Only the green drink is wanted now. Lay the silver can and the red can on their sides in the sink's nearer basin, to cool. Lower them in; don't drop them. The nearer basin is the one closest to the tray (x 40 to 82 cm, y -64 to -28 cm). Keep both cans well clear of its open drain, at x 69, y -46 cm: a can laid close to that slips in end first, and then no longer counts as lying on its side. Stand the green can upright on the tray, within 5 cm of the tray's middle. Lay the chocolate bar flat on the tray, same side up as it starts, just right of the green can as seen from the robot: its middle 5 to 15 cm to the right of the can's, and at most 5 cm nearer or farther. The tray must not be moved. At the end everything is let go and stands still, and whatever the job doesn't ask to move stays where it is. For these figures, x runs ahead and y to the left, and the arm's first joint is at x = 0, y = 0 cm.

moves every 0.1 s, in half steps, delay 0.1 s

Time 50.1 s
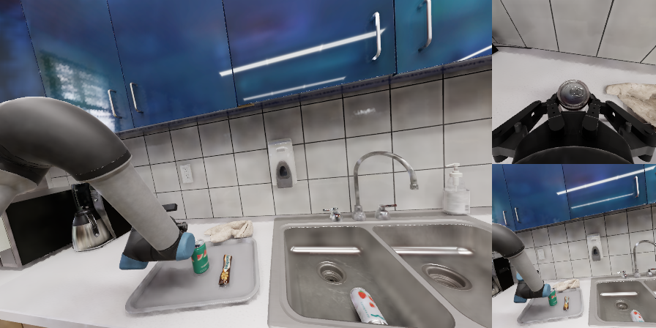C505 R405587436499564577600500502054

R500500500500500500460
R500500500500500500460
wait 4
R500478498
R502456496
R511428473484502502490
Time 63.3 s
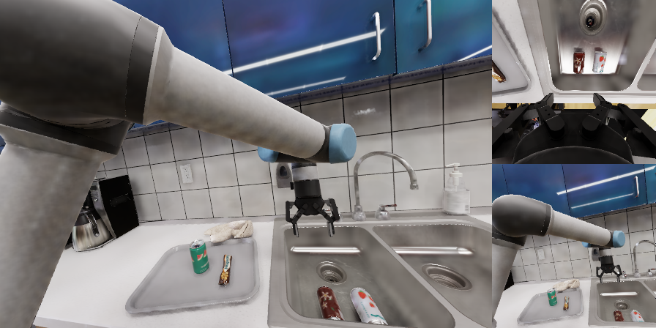C505 R541568359494596473598500479083

hold
hold
hold
hold
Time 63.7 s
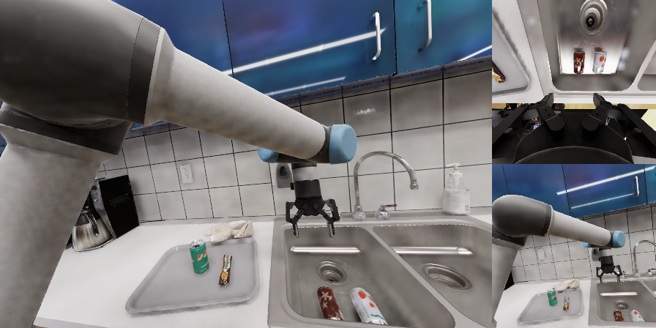C505 R541568359494596473598500479083

hold
hold
hold
hold
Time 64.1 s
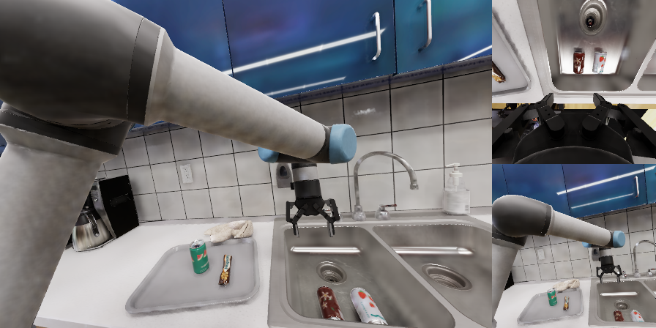C505 R541568359494596473598500479083

hold
hold
hold
hold
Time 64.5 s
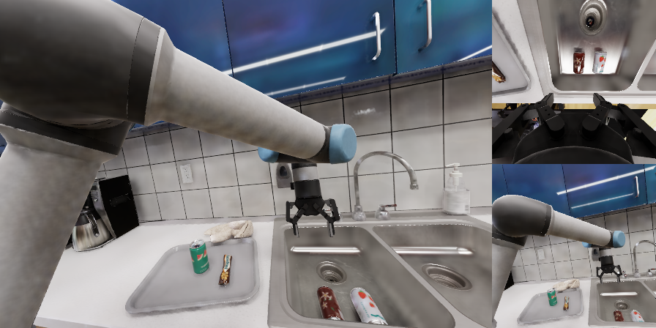C505 R541568359494596473598500479083

done
